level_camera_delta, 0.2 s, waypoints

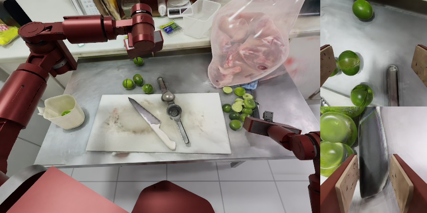R 350 590 283, 20 77 61, 95 0 -31, 28. L -109 452 573, -14 87 48, 96 0 28, 71. Base. Head 25 58. Camera 611, -7 84 54, 100 9 0

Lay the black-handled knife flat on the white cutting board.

R498497496501500500472 L500500500500500500501 B500500500 E500500
